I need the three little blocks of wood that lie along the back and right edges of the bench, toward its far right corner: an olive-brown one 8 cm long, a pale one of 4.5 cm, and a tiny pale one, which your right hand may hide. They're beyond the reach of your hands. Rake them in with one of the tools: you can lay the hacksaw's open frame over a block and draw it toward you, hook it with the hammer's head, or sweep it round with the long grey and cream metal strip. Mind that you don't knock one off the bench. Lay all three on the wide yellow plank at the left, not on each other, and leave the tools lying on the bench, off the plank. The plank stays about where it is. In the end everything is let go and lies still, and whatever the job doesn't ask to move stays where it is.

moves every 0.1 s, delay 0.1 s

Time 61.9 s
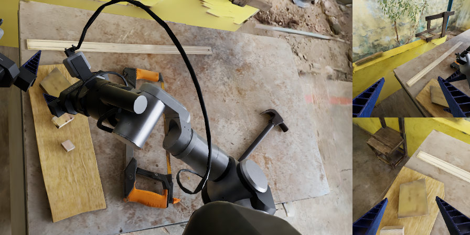C556 R528696341451573547570500572102e618648278 L499666347542527587590501456104e452672229

R514451486
R509472490e514483503
R502489498e505489502
hold
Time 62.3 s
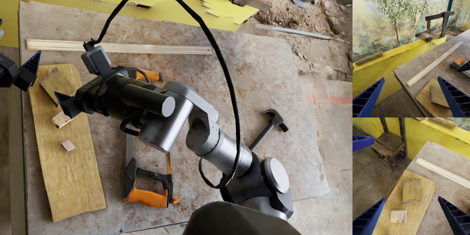C556 R531684337450572548570500572103e623642279 L499666347542527587590501456104e452672229

hold
hold
hold
hold
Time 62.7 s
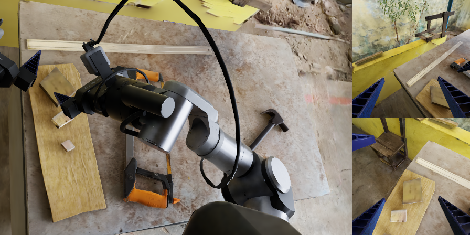C556 R531684337450572548570500572103e623641279 L499666347542527587590501456104e452672229

hold
hold
hold
hold
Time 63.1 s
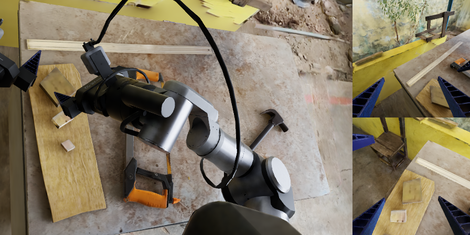C556 R531684337450572548570500572103e623641279 L499666347542527587590501456104e452672229

hold
hold
hold
hold
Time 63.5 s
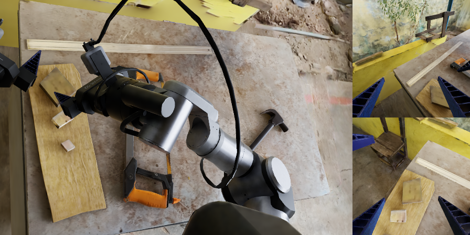C556 R531684337450572548570500572103e623641279 L499666347542527587590501456104e452672229

done
